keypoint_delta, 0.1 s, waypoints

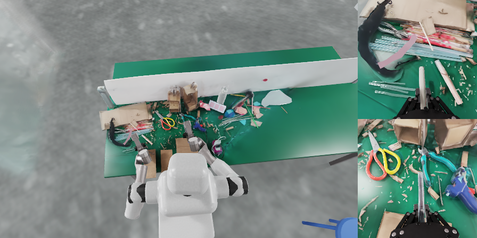R 47 1338 628, -19 72 67, 96 0 26, 13. L -329 1340 529, -33 70 63, 88 -1 47, 12. Camera 1399, -1 87 49, 100 1 0

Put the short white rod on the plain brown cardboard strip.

R523498466474506473444506477 L490501466540500506558499529
